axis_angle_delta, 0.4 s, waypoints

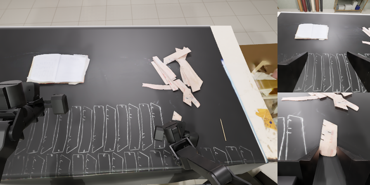R 305 -223 15, 70 -16 -70, -23 -97 -2, 36. L 348 265 281, 76 -1 -65, 0 -100 1, 86. Camera 6 -43 851, 52 -2 -85, -5 -100 0

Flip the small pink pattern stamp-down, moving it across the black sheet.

right position: 0.0 0.0 1.6; rotation: -0.31 0.88 0.37 0.2; gripper: 3.4
